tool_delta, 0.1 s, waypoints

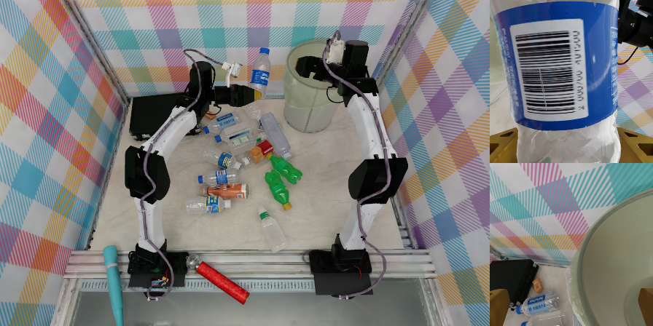R 204 610 718, -48 36 80, 85 41 33, 89. L 26 642 619, 98 13 13, 19 -68 -71, 57. Camera 970, -1 87 50, 100 2 0

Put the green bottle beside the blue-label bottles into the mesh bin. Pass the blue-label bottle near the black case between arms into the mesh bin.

R481447462535493512503 L500500499500500500477
